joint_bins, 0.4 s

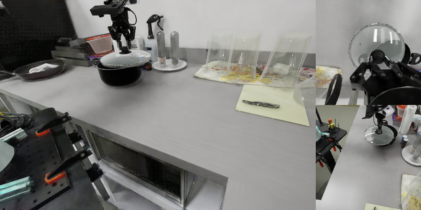R joints 13 19 10 -117 -4 136 0, 549 239 195, -1 4 -100, -42 91 4, 46. Camera 192 -449 350, 51 67 -54, 76 -64 -8

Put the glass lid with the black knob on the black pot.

138 140 132 145 123 123 131 16
